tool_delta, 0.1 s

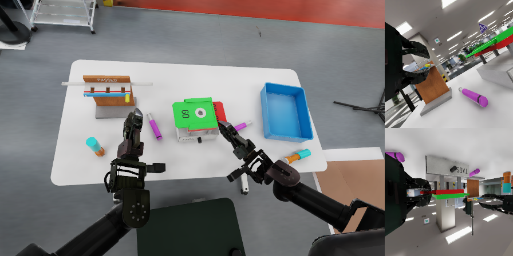R 236 734 353, -64 -2 76, 0 -100 -2, 8. L -103 664 340, -4 2 100, -52 85 -3, 35. Camera 850, 15 91 40, 99 -16 0

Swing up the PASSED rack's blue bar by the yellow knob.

R503499501500501500492 L490504503499497509501
